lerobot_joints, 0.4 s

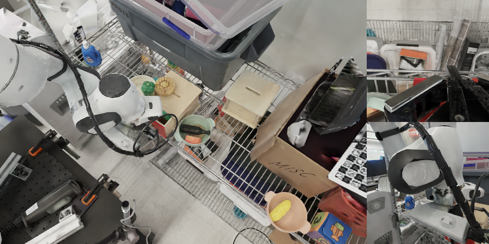R joints 0 36 -8 -124 22 166 -31, 574 -99 52, 13 0 -99, -7 100 -1, 0. Camera 365 -455 891, 34 30 -89, 64 -77 -1
{"j1.pos": 0.0, "j2.pos": 35.6, "j3.pos": -7.6, "j4.pos": -124.0, "j5.pos": 22.1, "j6.pos": 165.9, "j7.pos": -30.6, "grip.pos": 0}

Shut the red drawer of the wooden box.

{"j1.pos": -1.2, "j2.pos": 40.2, "j3.pos": -5.8, "j4.pos": -115.4, "j5.pos": 23.2, "j6.pos": 166.1, "j7.pos": -30.1, "grip.pos": 0}
